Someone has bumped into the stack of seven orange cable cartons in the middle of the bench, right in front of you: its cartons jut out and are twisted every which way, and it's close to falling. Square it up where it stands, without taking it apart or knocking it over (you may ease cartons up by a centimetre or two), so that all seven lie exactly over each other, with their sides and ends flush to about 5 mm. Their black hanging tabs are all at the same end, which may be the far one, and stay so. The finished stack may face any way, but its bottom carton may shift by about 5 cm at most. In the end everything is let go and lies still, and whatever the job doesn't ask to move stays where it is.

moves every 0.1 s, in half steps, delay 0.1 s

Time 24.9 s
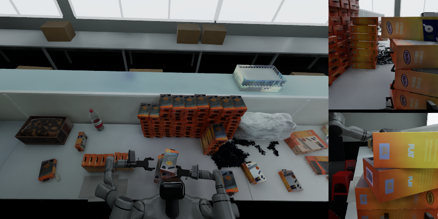C549 R519799347408534518519500598067e597759280 L487799362591538517518500402066e423748301

R487530504498500490500e507496510 L510532501499490499500
R485512505 L520514497
R480500503500498500500 L524502490500500497500
R477484500501498504500 L522490488501504496500
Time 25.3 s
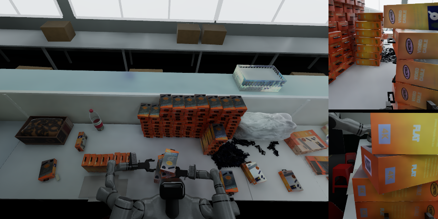C549 R517801348409537517518500598067e597759282 L490801361591537519521500402066e425750299

R477474500502498507500 L524482487500506494500
R482472505503490506500 L524480487500506494500
R486472509501484504500 L525478488500506494500
R489472514501474501500e520476583 L527478490500504494500
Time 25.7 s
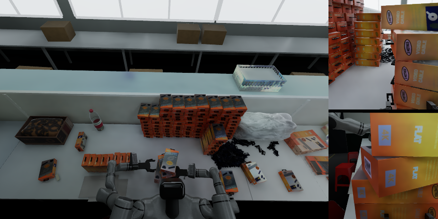C549 R517801349409539513514500599067e598757288 L490800361591538519521500402065e425750297

R490474519501468499500e513466604 L527480490501504493500
R486474512501478501500 L525486491501504493500
R486474509501482504500 L524486492500502494500
R486474509501480504500 L525484494500502494500
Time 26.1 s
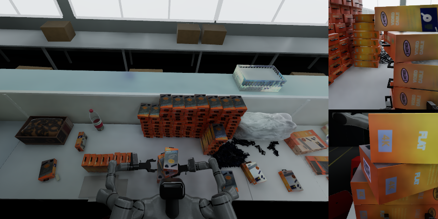C549 R519801351410543498498501600067e600752302 L492800360591538519520500402065e425751297

R485474513503478503500 L524484495501502493500
R483474506501486504500 L521486498501502493500
R483474506500488506500 L521486498500500494500
R485476507501482504500 L524484498
